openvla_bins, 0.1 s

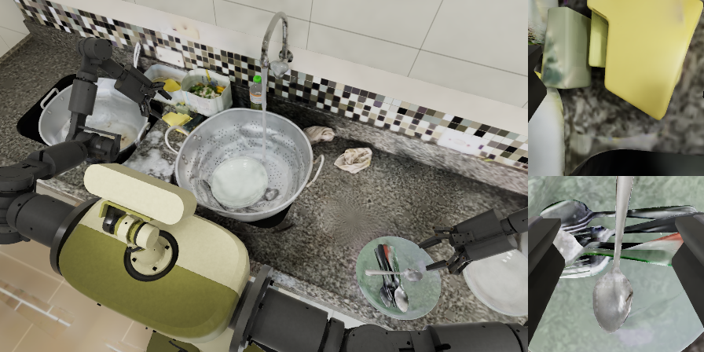R 431 211 918, -55 48 68, -10 -85 52, 48. L -376 -259 1319, 46 36 81, -39 90 -18, 67. Camera 1088, 0 -53 -85

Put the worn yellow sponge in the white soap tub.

128 128 128 128 128 128 165 126 131 132 128 128 128 216
